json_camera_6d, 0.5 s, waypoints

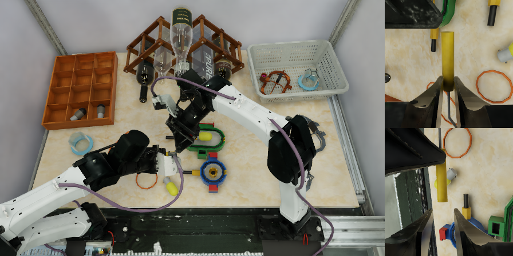R -44 54 876, -64 62 46, 11 -52 85, 26. L -108 85 885, 59 -7 81, 6 100 4, 14. Camera 957, -4 -48 -87
{"right": {"position": [-0.044, 0.054, 0.876], "rotation": [-0.765, -0.588, -0.264, 0.109, -0.522, 0.846], "gripper": 0.026}, "left": {"position": [-0.108, 0.085, 0.885], "rotation": [0.808, -0.028, -0.589, 0.064, 0.997, 0.040], "gripper": 0.014}}

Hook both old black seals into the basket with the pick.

{"right": {"position": [-0.045, 0.048, 0.869], "rotation": [-0.763, -0.576, -0.294, 0.082, -0.537, 0.840], "gripper": 0.026}, "left": {"position": [-0.108, 0.085, 0.885], "rotation": [0.807, -0.028, -0.590, 0.065, 0.997, 0.041], "gripper": 0.000}}
